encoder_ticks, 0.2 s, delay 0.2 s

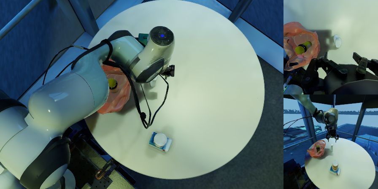R joints 7 22 -9 -110 4 128 140, 608 -27 178, -4 -4 -100, 60 -80 0, 88. Camera 334 -189 1182, 18 15 -97, 65 -76 0
2122,2297,1945,795,2095,3502,3636,88

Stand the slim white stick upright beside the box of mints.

2120,2342,1957,822,2118,3536,3625,87
